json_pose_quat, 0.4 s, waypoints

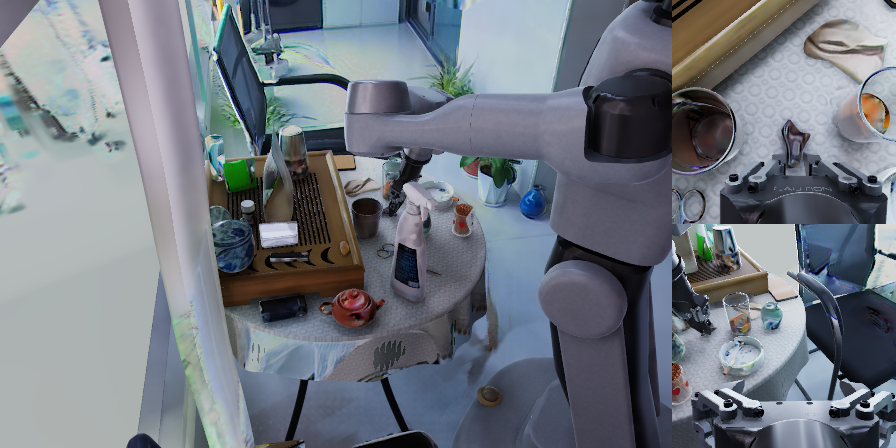R 296 -322 150, 77 23 -59, 28 -96 -1, 101. L 479 -57 15, 26 1 -97, 4 -100 0, 20. Camera -102 963 867, 47 -64 -61, -81 -59 -1
{"right": {"position": [0.296, -0.322, 0.150], "rotation": [0.068, -0.883, -0.124, -0.448], "gripper": 0.101}, "left": {"position": [0.479, -0.057, 0.015], "rotation": [0.003, -0.991, -0.022, -0.130], "gripper": 0.020}}

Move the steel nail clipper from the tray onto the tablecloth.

{"left": {"position": [0.481, -0.058, 0.014], "rotation": [0.001, -0.991, -0.024, -0.132], "gripper": 0.036}}
